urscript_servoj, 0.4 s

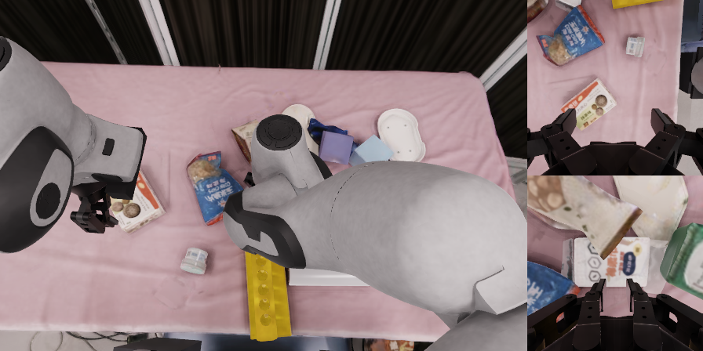R joints 33 14 -2 -141 1 155 3, 417 -3 57, 0 0 -100, -31 -95 0, 24. L joints 1 -41 -1 -155 0 113 45, 327 253 296, -1 1 -100, -100 1 1, 85. Camera 164 4 845, 36 2 -93, 7 -100 1
servoj([0.5789, 0.2459, -0.0400, -2.4534, 0.0200, 2.7039, 0.0528]) # right
rq_move(182) # right
servoj([0.0116, -0.7131, -0.0128, -2.6973, 0.0085, 1.9756, 0.7937]) # left
rq_move(0) # left

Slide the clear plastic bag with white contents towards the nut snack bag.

servoj([0.5789, 0.2409, -0.0420, -2.4629, 0.0188, 2.7041, 0.0532]) # right
rq_move(183) # right
